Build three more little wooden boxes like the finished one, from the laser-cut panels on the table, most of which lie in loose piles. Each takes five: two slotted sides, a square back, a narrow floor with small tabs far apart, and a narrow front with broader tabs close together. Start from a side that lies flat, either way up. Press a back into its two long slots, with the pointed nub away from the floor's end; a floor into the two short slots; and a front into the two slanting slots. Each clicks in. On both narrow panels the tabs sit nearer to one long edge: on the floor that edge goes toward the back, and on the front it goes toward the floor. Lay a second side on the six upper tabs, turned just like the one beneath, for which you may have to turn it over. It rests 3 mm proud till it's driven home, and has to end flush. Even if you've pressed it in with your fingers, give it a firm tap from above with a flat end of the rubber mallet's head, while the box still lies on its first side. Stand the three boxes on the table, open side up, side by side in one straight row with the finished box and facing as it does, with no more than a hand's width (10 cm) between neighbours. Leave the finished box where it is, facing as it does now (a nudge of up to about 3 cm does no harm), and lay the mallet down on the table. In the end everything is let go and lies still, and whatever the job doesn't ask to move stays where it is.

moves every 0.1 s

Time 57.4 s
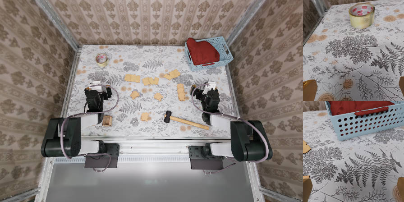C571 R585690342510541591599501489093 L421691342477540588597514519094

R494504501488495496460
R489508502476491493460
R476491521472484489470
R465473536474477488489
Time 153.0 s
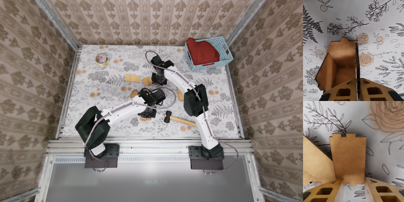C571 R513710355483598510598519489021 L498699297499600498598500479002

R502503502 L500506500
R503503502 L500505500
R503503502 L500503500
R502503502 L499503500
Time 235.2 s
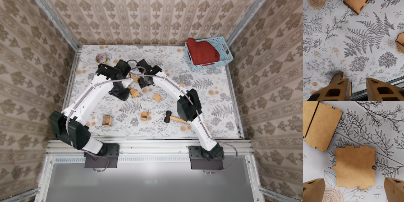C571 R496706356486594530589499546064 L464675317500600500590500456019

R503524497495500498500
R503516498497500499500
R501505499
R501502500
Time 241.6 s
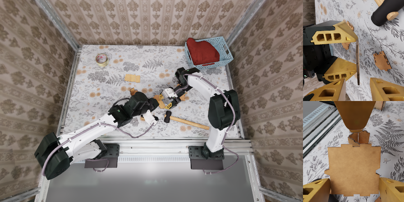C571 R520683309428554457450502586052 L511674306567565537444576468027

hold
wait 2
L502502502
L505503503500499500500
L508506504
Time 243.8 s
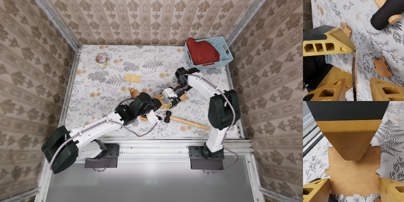C571 R520683310428554457450502586052 L515679307566566537443575467027

L502496503
L502496502
L502497502
L501497501
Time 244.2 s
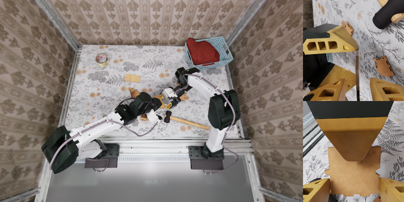C571 R520683310428554457450502586052 L516678308566565538444576467027

hold
hold
hold
L500499500500501501472
L500500500500501501472
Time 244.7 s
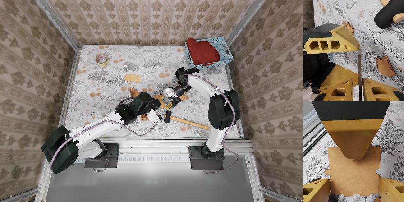C571 R520683310428555457450502586052 L516678308566565538444576467006

L500501499500501501491
hold
hold
hold
R500500500500500500516
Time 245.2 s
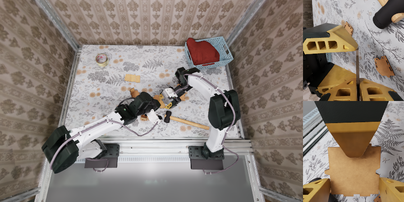C571 R520683310428555457450502586054 L516678308566565538444576467002

R500500500500500500516
R500500500500500500511
hold
L499502499
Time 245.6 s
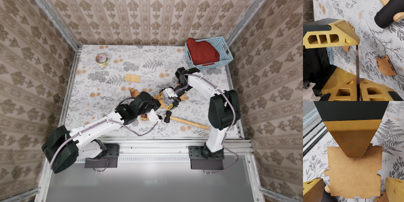C571 R520683310428555457450502586066 L516678308566565538443576468002

L499502499
R505499503 L499502499
R511498506 L499501499
R520497511 L483511499485488505498
R526496514 L466520498470476510498
R535514516499501483500 L458523507462464513498
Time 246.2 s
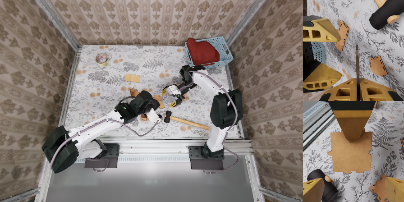C571 R526681314427556461452499588066 L513678308561571535445570454002

R543535513497502466500 L453526515459456515498
R544545513498507455500 L449529516459451517498
R545545516500512451500 L445530513460448519498
R543539524505517451500 L443526509463448520498
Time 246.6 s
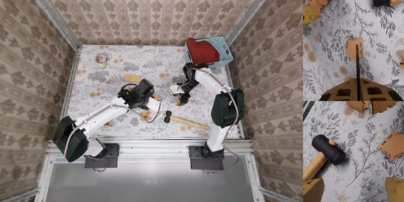C571 R538690318451580466462516591066 L504683317539588527468540414002

R541532531511520453500 L443522507466448520498
R537523534515522458500 L444518505470451520498
R535516536518523463500 L445515503473455520498
R530510534519521470500 L448512502476460520498
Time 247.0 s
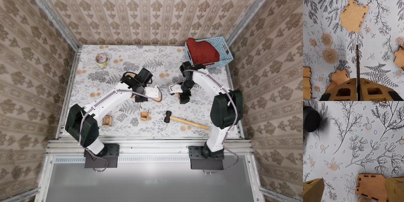C571 R549698326482597481487517598066 L493686324518597515507514401002

R525506532520519475500 L450511501479465519498
R517509523516513482500 L455511503482472517498
R511511515511509487500 L459510506485477515498
R506508512508505492500 L466509506489483512498
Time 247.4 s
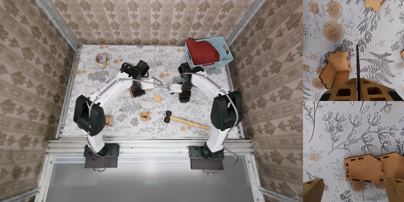C571 R553701329497600492501508600066 L486688329508600506529504404002

R503503511506503495500 L471509504492488510498
R501501510505501497500 L476510497493493509498
R500500508504500498500 L480511493494495508498
R500500507504499498500 L483511492494496507498
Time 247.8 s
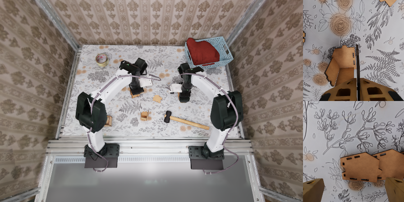C571 R554702330499600495504505600066 L483689332505600504536502407002

R500500507504499498500 L483511491494496507498
R500500505503499498500 L483511491494496507498
R499500503 L483512491494496507498
L483511491494496507498
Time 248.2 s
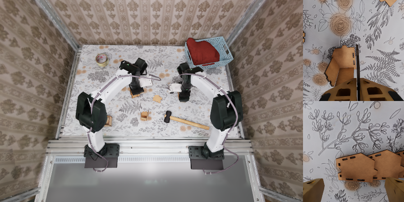C571 R554702332500600497503503600066 L483690332505600504536502407002

L483511491494496507498
L483511491494497507498
L483511491494497507498
L485510491495497506498
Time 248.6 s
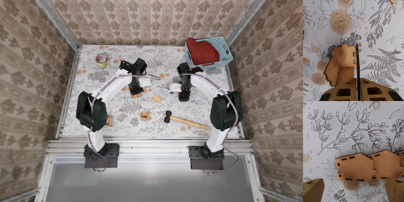C571 R554702332501600498503502600066 L481691332503600502538501407002

L488507491495498505498
L492504492497499504498
L496502496
L499501497
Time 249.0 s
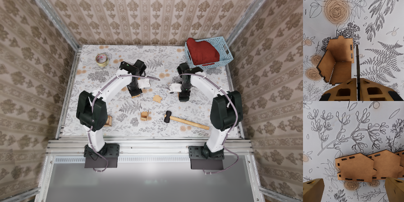C571 R554702332501600498503502600066 L479692330499600499539500408002

L500500499
hold
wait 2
R498507506507500501505 L501502501
R496513511512501501505 L501504502
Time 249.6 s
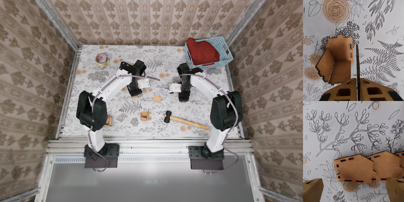C571 R554703332501600499503501600070 L478693330498600499539499408002

R496512511512501501500 L501504502
R497508510509500501500 L501505504
R498504507507500501500 L501505505
R500504502504500500500 L502506506
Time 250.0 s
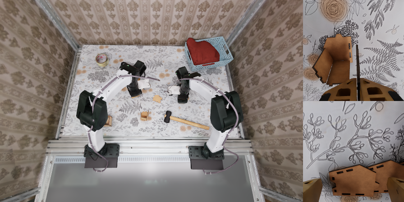C571 R553708332501600504503496600071 L478694329498600498539499408002

R501504498 L502505506
R500503500 L502506507
R500502502 L502507508
R500500504 L502508509
